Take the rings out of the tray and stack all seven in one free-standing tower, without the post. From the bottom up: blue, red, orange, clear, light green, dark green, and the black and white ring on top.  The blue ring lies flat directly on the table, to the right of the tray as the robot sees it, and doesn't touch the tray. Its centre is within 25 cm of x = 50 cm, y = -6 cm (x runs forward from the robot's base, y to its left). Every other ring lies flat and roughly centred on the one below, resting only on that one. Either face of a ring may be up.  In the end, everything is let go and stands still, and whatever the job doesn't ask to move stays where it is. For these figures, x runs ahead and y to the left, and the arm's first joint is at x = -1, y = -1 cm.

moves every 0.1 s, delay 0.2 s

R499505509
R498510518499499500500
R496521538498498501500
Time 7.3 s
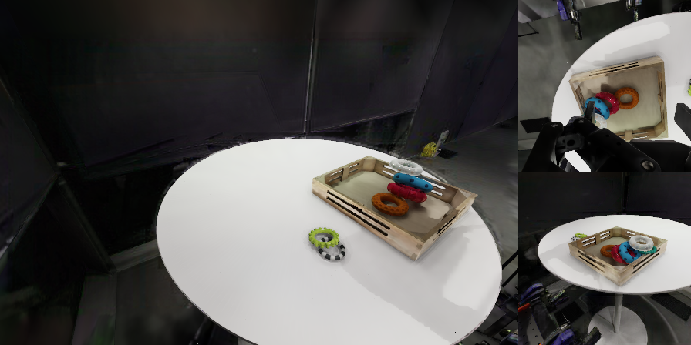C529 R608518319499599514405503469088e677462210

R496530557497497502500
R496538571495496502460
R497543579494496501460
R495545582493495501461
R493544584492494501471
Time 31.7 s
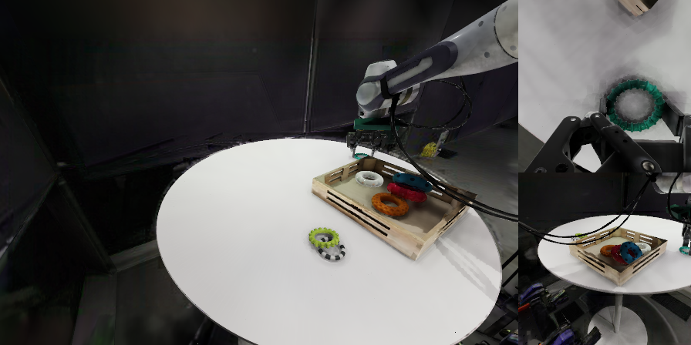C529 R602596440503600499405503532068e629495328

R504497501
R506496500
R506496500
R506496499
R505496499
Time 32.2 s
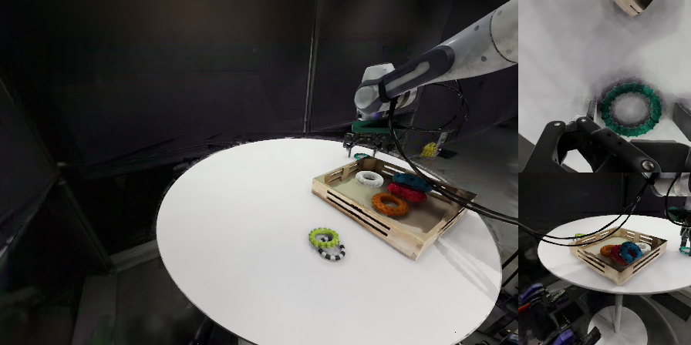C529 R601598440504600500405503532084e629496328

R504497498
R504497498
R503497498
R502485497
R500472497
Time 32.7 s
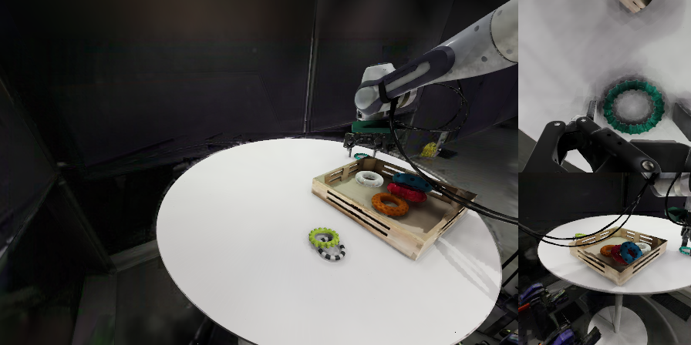C529 R602598441505600501406504533084e629496328

R499452482497497505500
R499435466494493509500
R500435439490488514467
R499439418487484519467
R500453401485481522471
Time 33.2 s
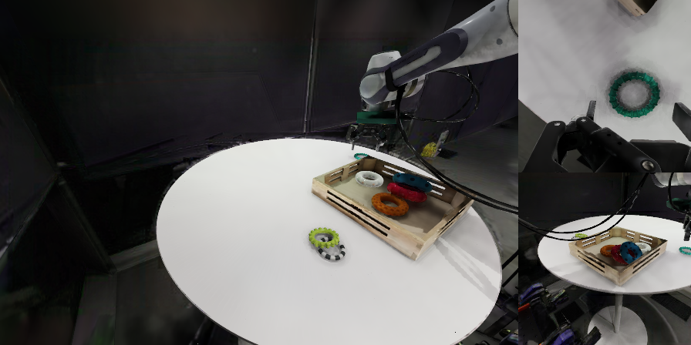C529 R603590440504600502405503532084e630490326

R500464392485480524481
R500475388485480524491
R499482388486480524500
R497489397489483521500
R495495407492486519500
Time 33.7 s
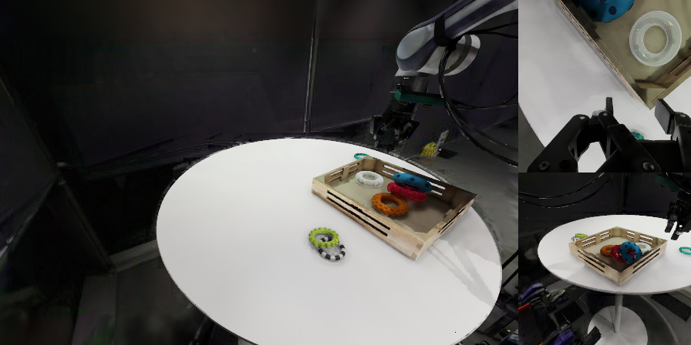C529 R605574408482597483402484513051e642465309

R492500430495490514500
R489503451498493511500
R489499476500496508500
R489496493502498507500
R490492503502499506500
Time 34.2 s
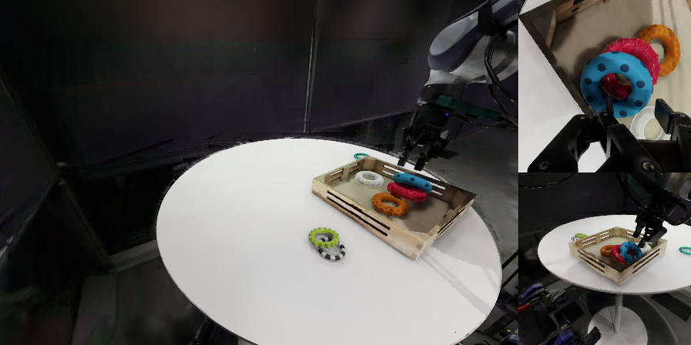C529 R606576378472591469404471502051e647455296

R490490508503499506500
R490489509503499506500
R490490509502499506500
R492491507502499505500
R495494506501500503500
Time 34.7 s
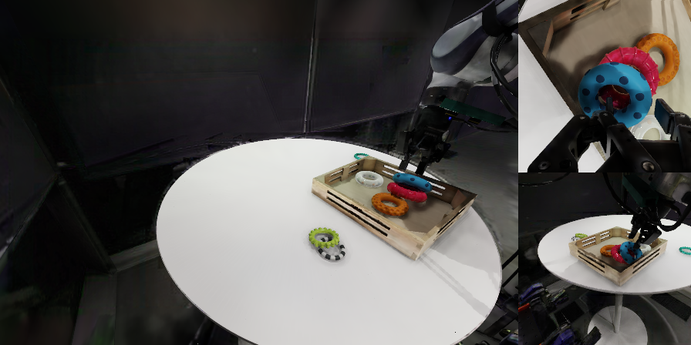C529 R605576376470590469405469501051e647454295

R497496505
R498499504
R499500503
R499501502
R499502501
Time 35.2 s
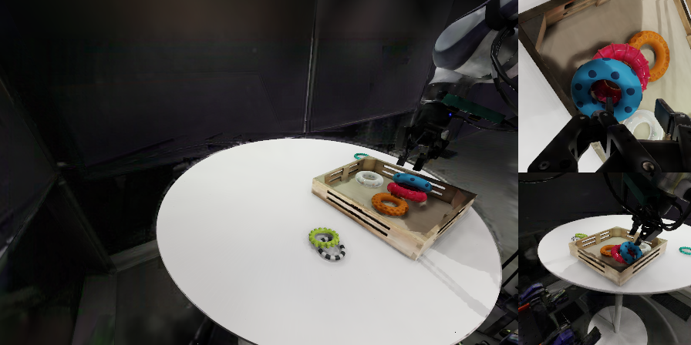C529 R603574377467590470406465500051e648453294

R500502501
R500502501
R500502501
R500502500
hold
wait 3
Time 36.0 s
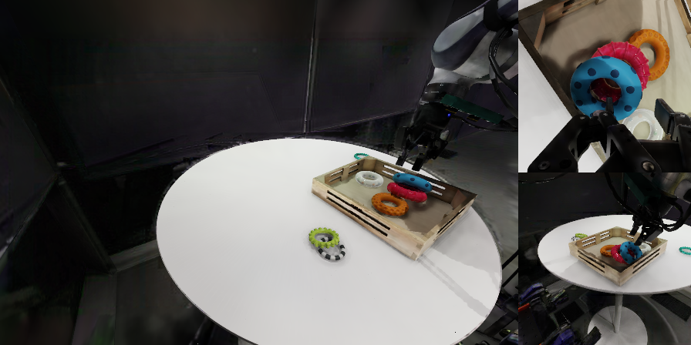C529 R603575378467589470406465500051e648454295

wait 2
R497506497
R495512495499499499500
R493516494
R493517494499499498500
R493516496
R494514498
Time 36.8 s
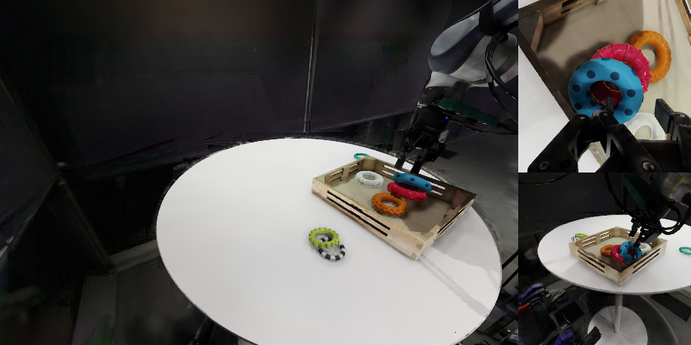C529 R602577376467589468406465500051e647455296

R495513499
R495512500502501498500
R495512500502501497500
R495511500502501497500
R496508500502501498500
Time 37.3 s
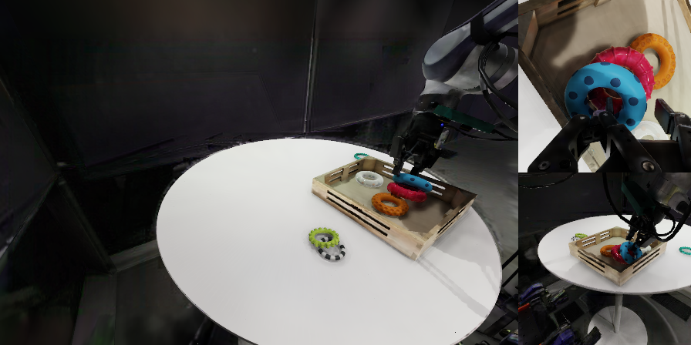C529 R601581375468588466406466500051e647456298

R498506501502501498500
R499505502502502498500
R499504502503502498500
R499504502503502498500
R499503500502501498500
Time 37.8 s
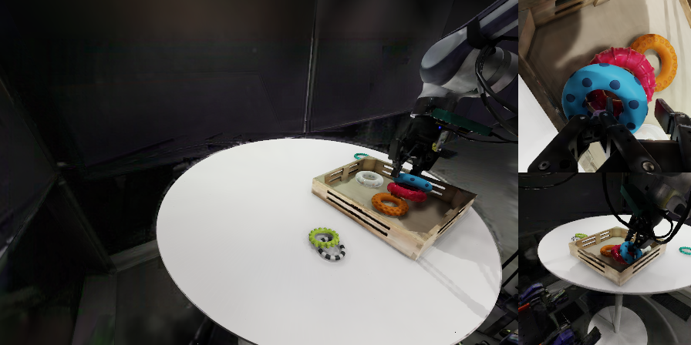C529 R600582374468588466406466499051e646456299

R500503498
R501502497
R503501498
R504500499
R504499499
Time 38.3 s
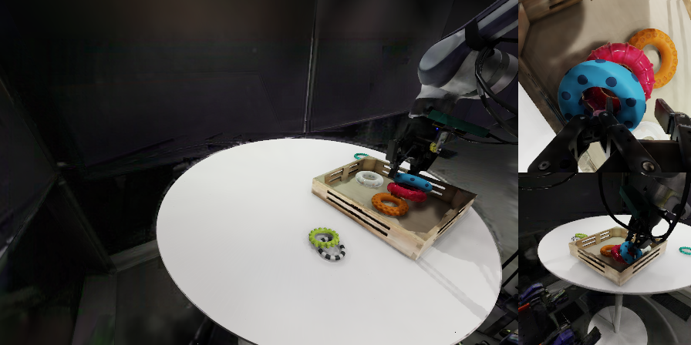C529 R599583375469589468406467500051e646456299

R503499500
R503498500
R502498499
R501498499
R501498499
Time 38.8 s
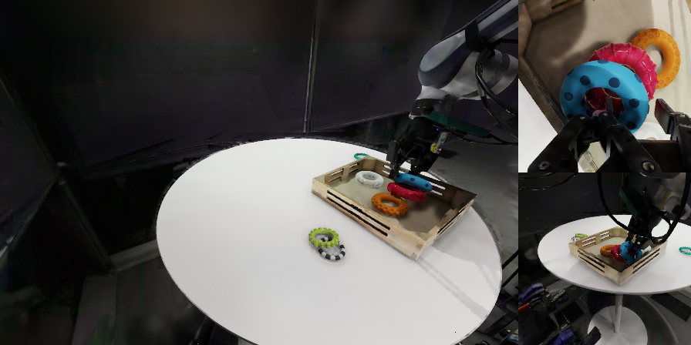C529 R599584375469590468405467500051e646456299

R500498499
R500498499
hold
hold
hold
hold
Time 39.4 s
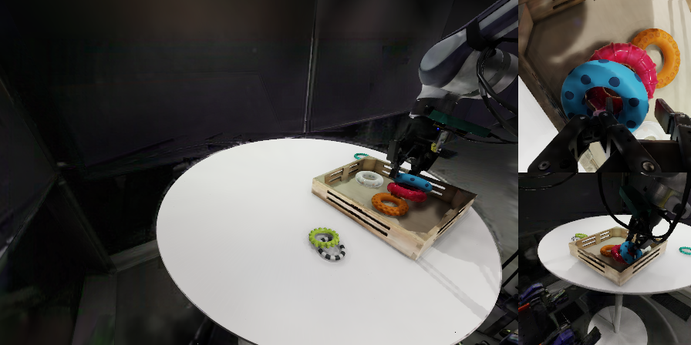C529 R600583375469590468405468500051e646456298

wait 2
R500500500500500500460
R500500500500500500460
R500500500500500500460
R500500500500500500464
R500500500500500500470
R500500500500500500470
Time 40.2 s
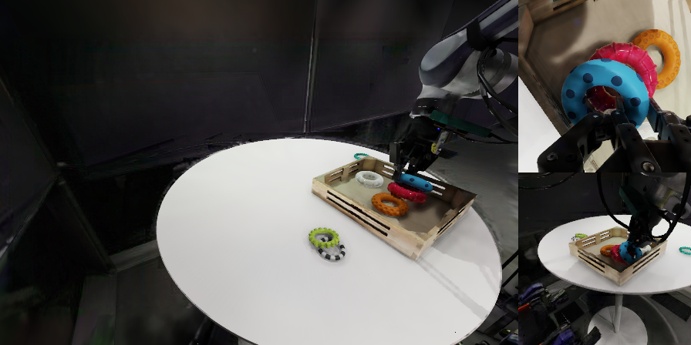C529 R600583375469590468405468500030e646456298

R500500500500500500470
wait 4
R499490499
R497479498
R495457496500502499490
R493438494500503498490
R502434516503510492490
R511438538505516486490
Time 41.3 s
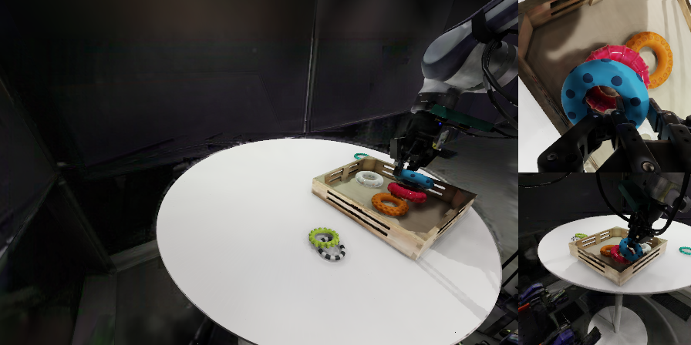C529 R599578375470590469405468501030e646455296

R521467559507522481490
R526495571507526478490
R527523574507528477490
R525541578507528476490
R522554580508529476490
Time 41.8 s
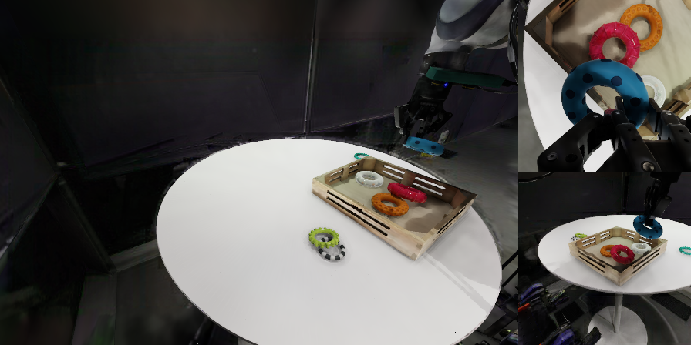C529 R606560388484597484403488522030e646452290

R520560581509529476490
R518565577509526478490
R517567572508523480490
R512561558506517486490
R507555545504511490490
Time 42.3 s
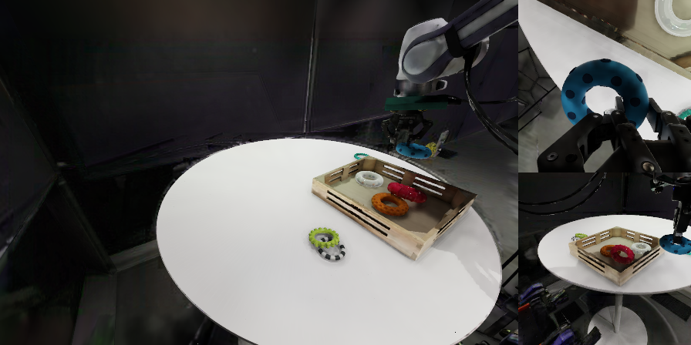C529 R618576411512599495418512556030e639463306

R502541531503506495490
R499529522502503497490
R497519516
R497514513
R497512511
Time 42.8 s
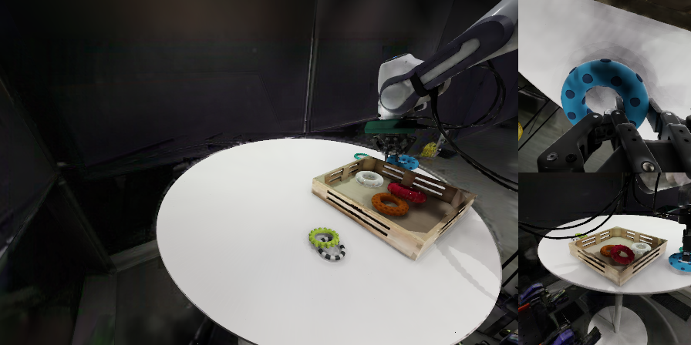C529 R621591421522597497428518567030e633475317

R498511509
R498511509
R498511509
R498511508
R498512508
R498511507
R499508506
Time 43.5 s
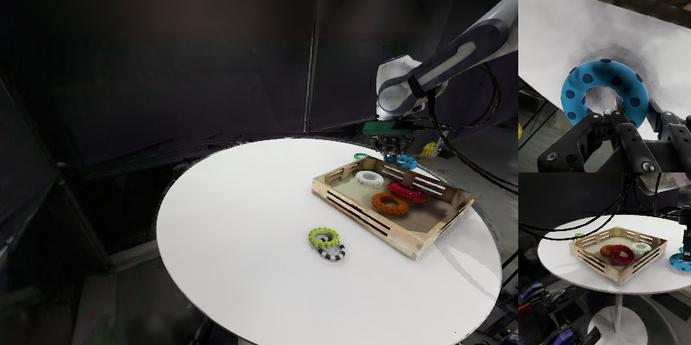C529 R620592422523597498428518567030e632477318

R500504504
R500501502
hold
hold
hold
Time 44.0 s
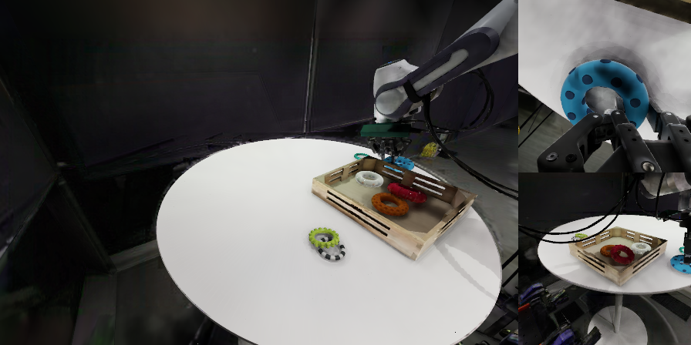C529 R620594424523597498428518567030e631479319

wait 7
R500501499499499501521
R500501499499499501521
R500501499499499501521
R499500499499500501513
R498500499
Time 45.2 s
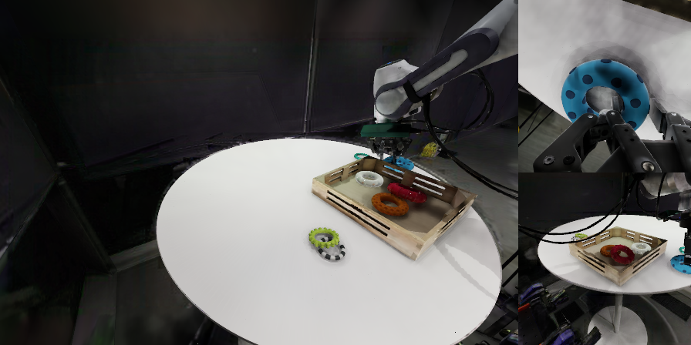C529 R620594424523597498428518567043e631479320

R497500498
R496500498
R497500498
R497500498
R498500498
R498500499
hold
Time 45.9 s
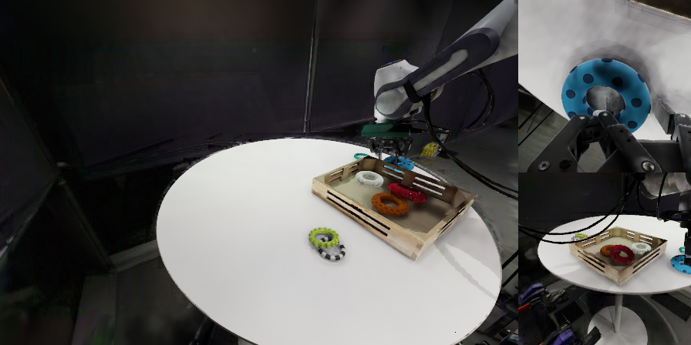C529 R620595424523597498427518566051e632479320

R497488499
R495476499
R488456491499499502500
R483437482499497505500
R477435459497494511500
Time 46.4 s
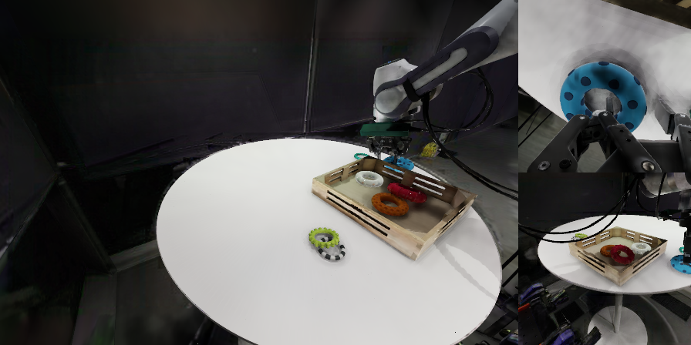C529 R619593424522598497427518566051e632478319

R475439438496492515500
R476456417495490519500
R479469405494489521500
R481484401495488522500
R482494402496489521500
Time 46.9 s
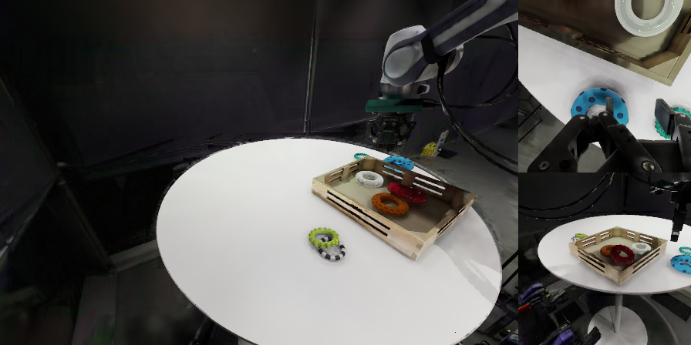C529 R606575411505600493419508559051e636466309

R485507412498491518500
R487516422500493514500
R494520444501496509500
R499521462502498505500
R504512480503500502500
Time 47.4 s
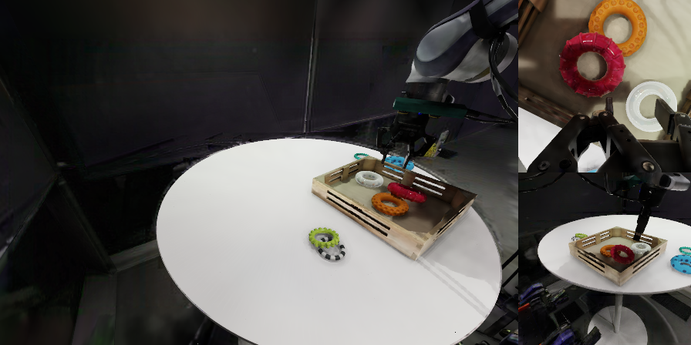C529 R595576381481597483412491547051e643454293

R506504491503501501500
R507498496503501501500
R507495498503501501500
R507495498503501500500
R507495498503502500500
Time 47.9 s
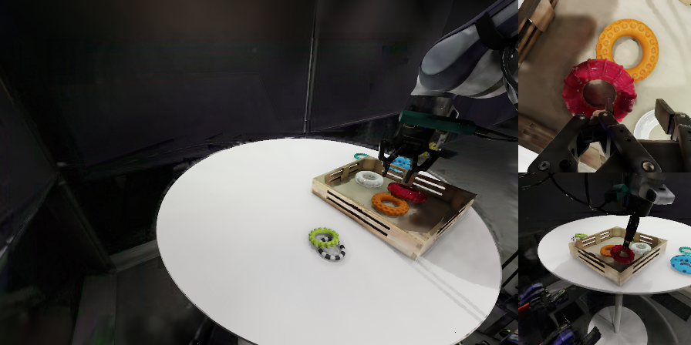C529 R594582374478596482412488545051e643452291

R506496497503501500500
R505497497
R503498498
hold
hold
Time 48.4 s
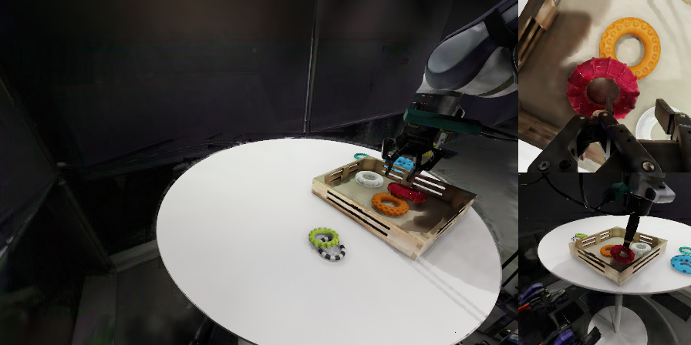C529 R595580374477596485412486546051e644451289

R499501502
R499502502
R499502502
R499502502
R499502502
R499502502
R499502502
R499502502
R497509501499500499500
R496515500
R495518499499500498500
R494518499
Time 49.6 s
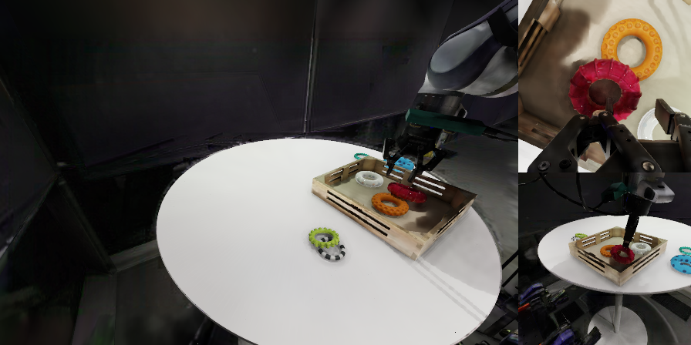C529 R596581373477596485412486546051e644451288

R493515499
R493512499499500498500
R494510500
R494508500
R494508501
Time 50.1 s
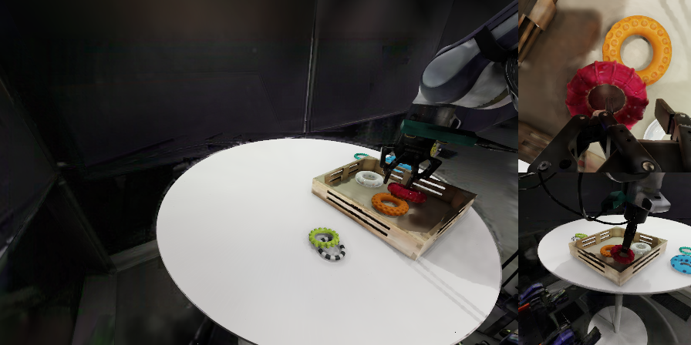C529 R595587372478596484412488546051e643453292

R495506501
R495504502
R496502502
R496500502
R496499502
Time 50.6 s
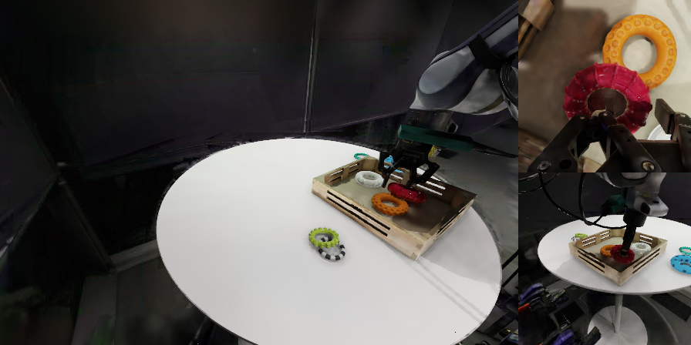C529 R594590372479596484412488545051e642454293

R496499502
R496499502
R497500501
hold
hold
R502501500
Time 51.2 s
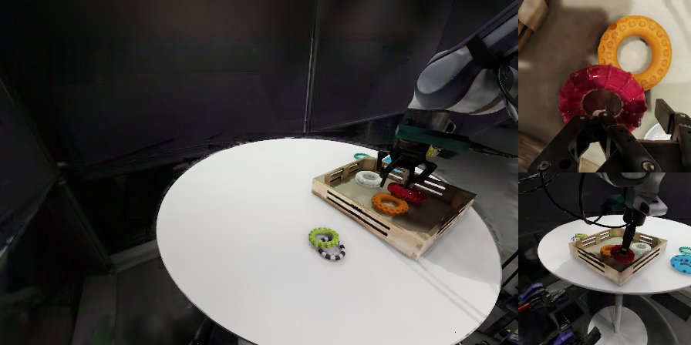C529 R593589372479596484412488546051e641454294

R503500500
R502500500
R502499500
hold
hold
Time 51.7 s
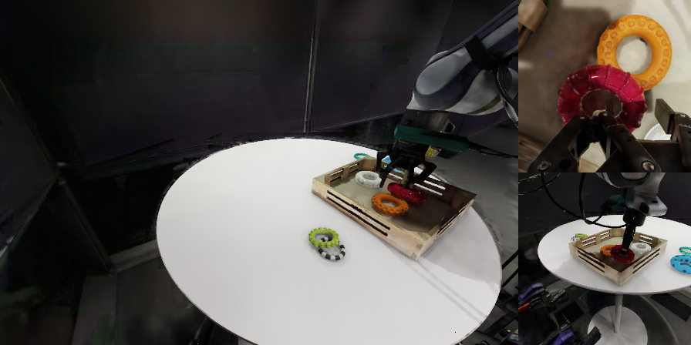C529 R593590372479597484412489546051e641454294

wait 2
R501500500499500499460
R501500500499500499460
R501500499499500500460
R501500499499500500464
R500500498499500500472
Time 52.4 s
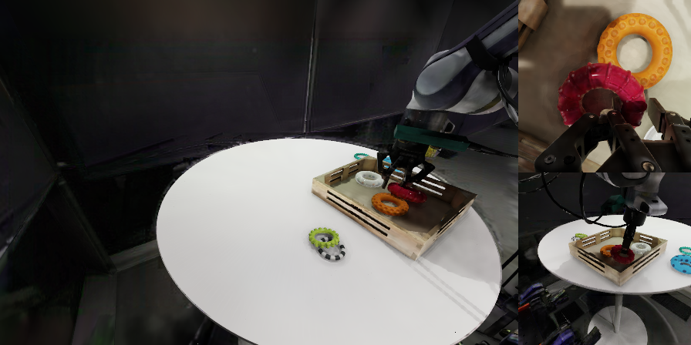C529 R593590373480597484412489546033e641454294

R500500498499499500472
R500500499499499500472
hold
hold
hold
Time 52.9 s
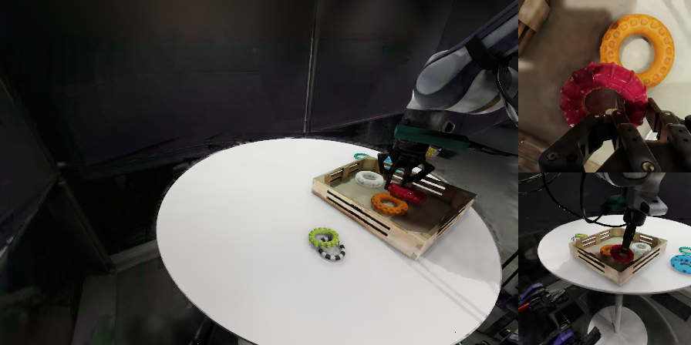C529 R593590372480597483412490546028e641454294

hold
R500491500
R500482500
R501463502501500499490
R502445502
R511434517505501496490
R519431531507501493490
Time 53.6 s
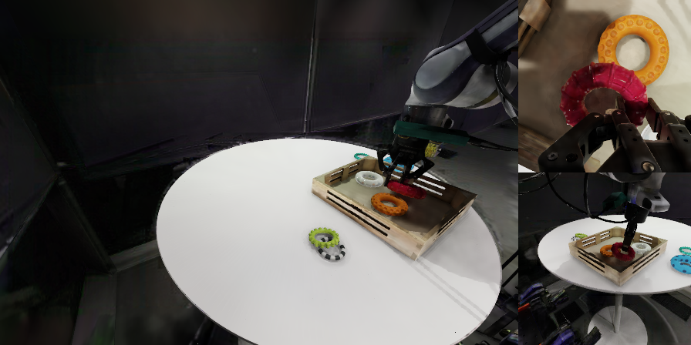C529 R593586373481597482411491545028e642454293

R528448548509501491490
R533468561509502490490
R535493569509502489490
R534512574509502488490
R531529575509501488490
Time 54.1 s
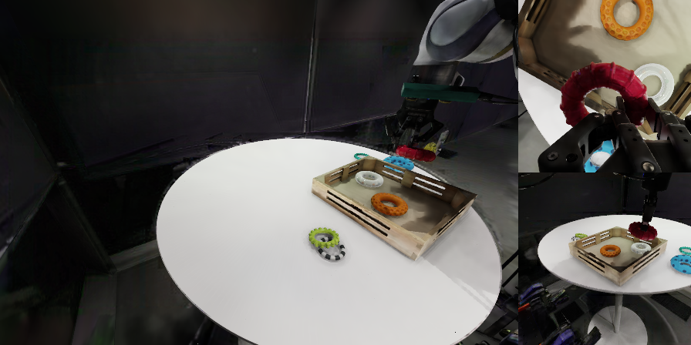C529 R602565389490599493410494544028e644452290

R528539577509501489490
R522545570509501491490
R518547562508501493490
R510541546506501496490
R504533533505500498490
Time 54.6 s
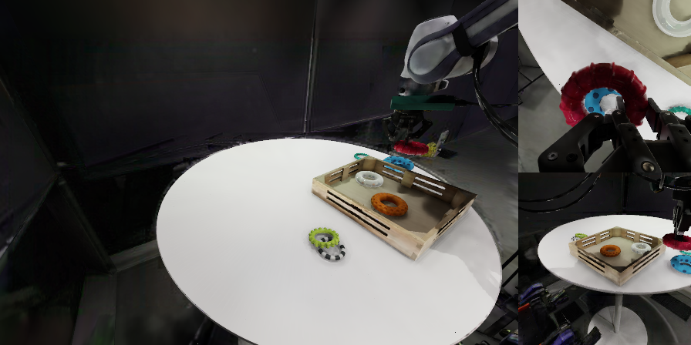C529 R616575413506600502411504545028e641460304

R499519521504500500490
R496507514504500501490
R495499510504501501490
R495497508504501502490
R496497506503501502490
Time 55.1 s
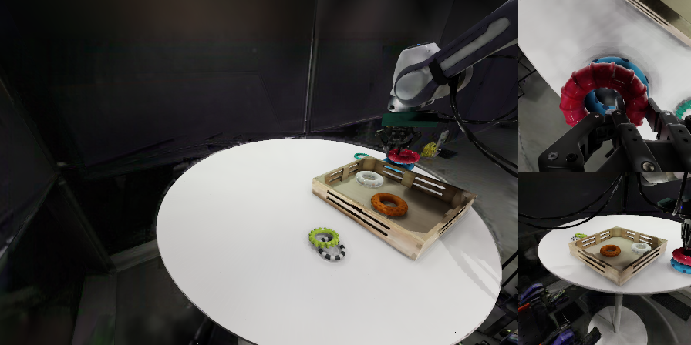C529 R620586421510599504411507545028e638468312

R496499505503500502490
R497500503
R497500501
R498501499
R498502497
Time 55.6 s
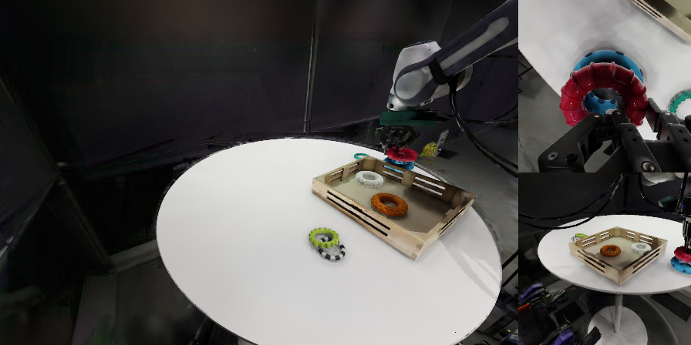C529 R619584423509599507411505545028e638469313

R499502497
R500502497
R500501497
R500500498
hold
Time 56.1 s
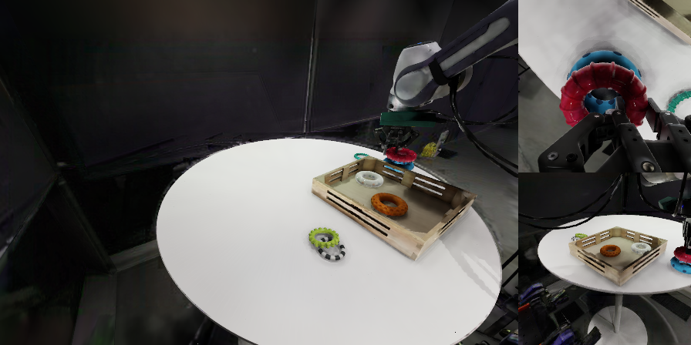C529 R618585423508599507411504545028e638469313

R500498499
R500498499
R500498499
R501501499499500501490
R501504499497500502490
R501507499496500503490
R500510499494500504490
R499510499494500504490
R497508500495499503490
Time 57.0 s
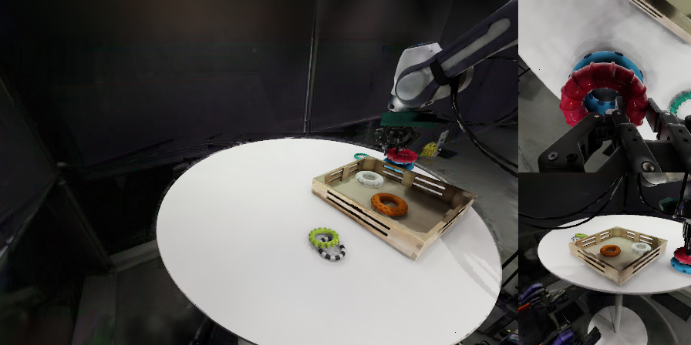C529 R619586423508599507411504546028e639469313

R496505501496498502490
R495504501496498502490
R495504501496498502490
R495504501496498502490
R496504502497499502490
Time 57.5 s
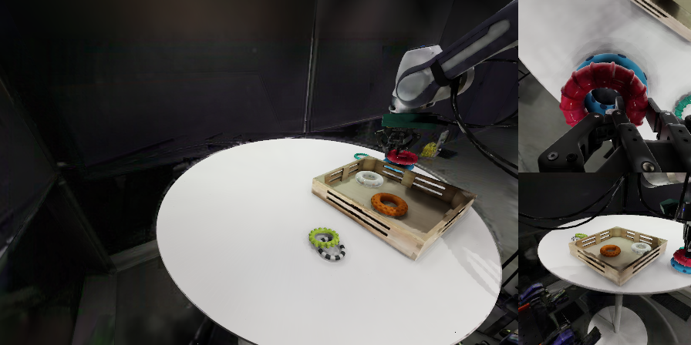C529 R620587423506600506412503547028e640469314

R497504502
R497504502
R497505501
R497505501
R498505500
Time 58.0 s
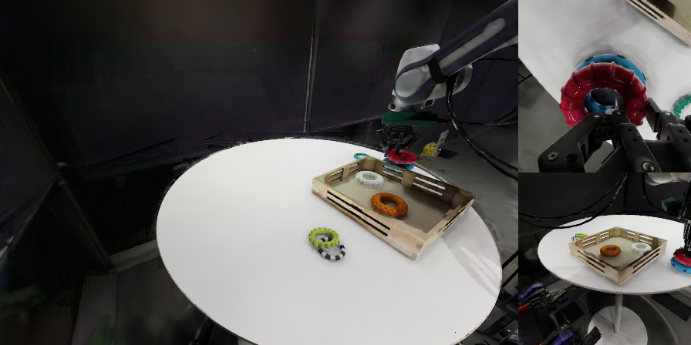C529 R619587423505600502411503546028e640470315

R498504500
R498504500
R498504500
R498504500
R498504500
R498504500
R498504500
R498504500
R498503500498500501490
R498502500496500502490
R498503500496500502490
R498504500
R498505499
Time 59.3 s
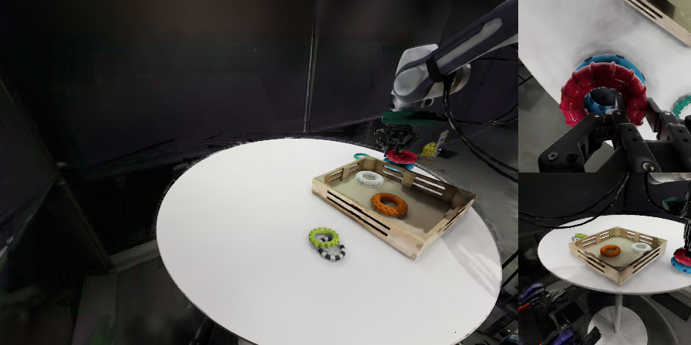C529 R619587423504600500411503545028e640471315

R498505499
R498505499
R498505499
R498505499
R498505499
R498505499
R498505499
R498505499
R498505499
R498505499
R498505499
R498505499
R498504499499500501490
R498502499498500502490
R498503499
R498505499
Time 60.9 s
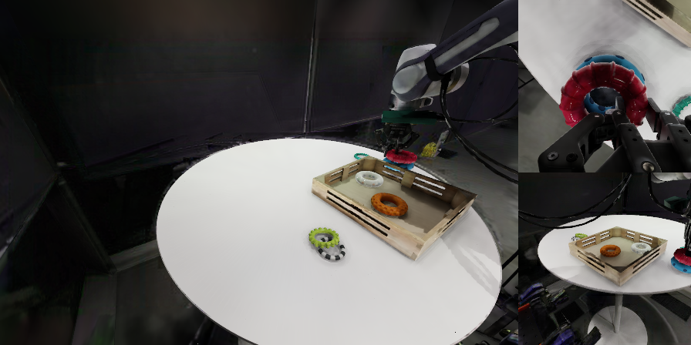C529 R619587423503600498411503545028e640472316

R498505499
R498505499
R498505499
R498505499
R498505499
R498505499
R498505499
R498505499
R498505499
R498505499
R498505499
R498505499
R498505499
R498504499
R498503499
R498504499
R498505499
R498505499
R498505499
R498505499
R498505499
R499505499
R499505499
R498505499
R499505499
R499505499
R499505499
R499505499
R499505499
R499504499
R498507499
R497509498
R497509498
R497509499
R498508499
R498508499
R498508499
R498508499
R498508499
R498508499
R498508499
R498508499
R498508499
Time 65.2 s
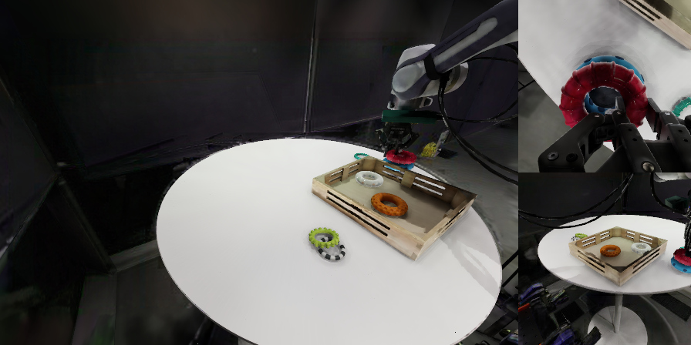C529 R619587423502600496411503545028e640472317

R498508499
R498508499
R499504499
R500499500
R500499500500500500522
R500500500500500500522
R500500500500500500522
R502498501501501499512
R505494502
R506491502
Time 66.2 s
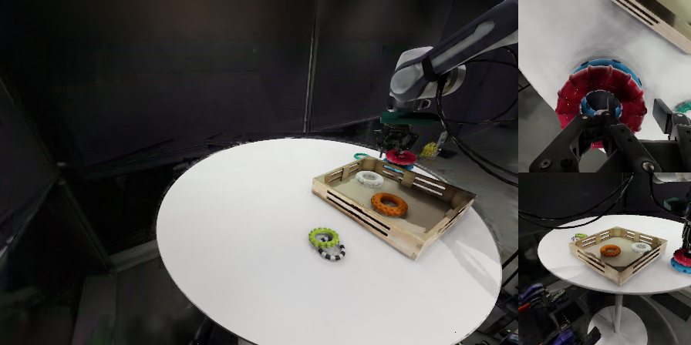C529 R617589422501600495410503544049e640473317

R506491502
R505492500
R504494498
R503495497
R503497496
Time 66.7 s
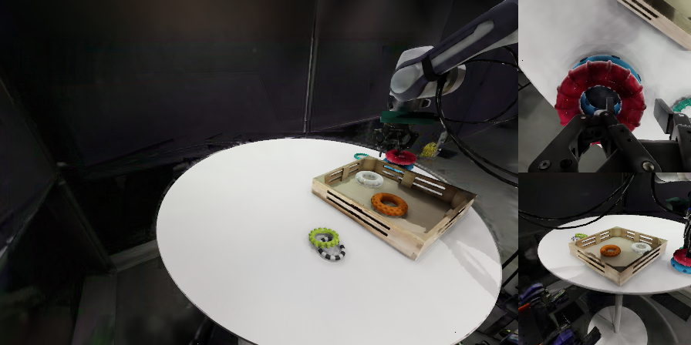C529 R618588423501600496411502545049e640473318

R503500496
R503489495
R502477496
R493457486
R485441475
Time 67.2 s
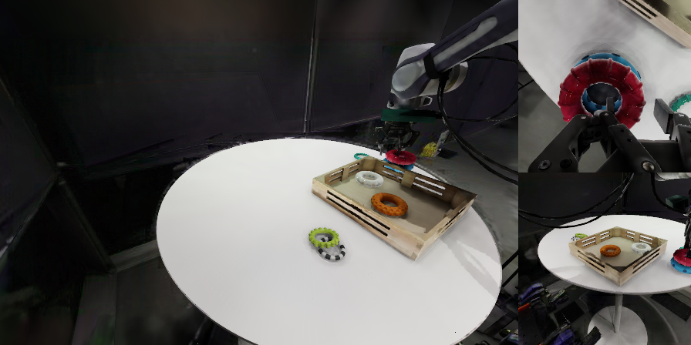C529 R618586424501600497411502545049e640472316

R470446454499500500500
R459458436
R452481421499499500500
R450498414
R452511415501499500500
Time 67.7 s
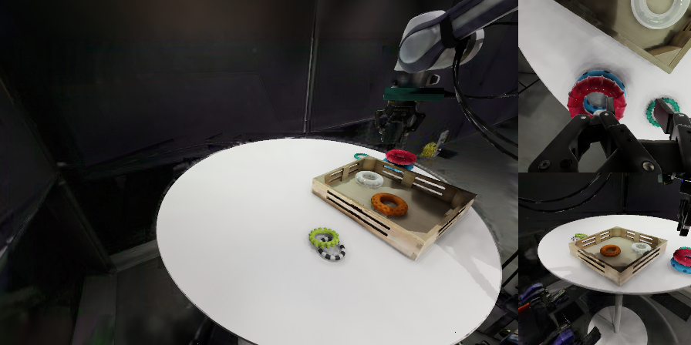C529 R610568414501600497411502546049e640462306

R454518419
R456524423503500502500
R457527425503500502500
R462530434503501502500
R466532443503501501500
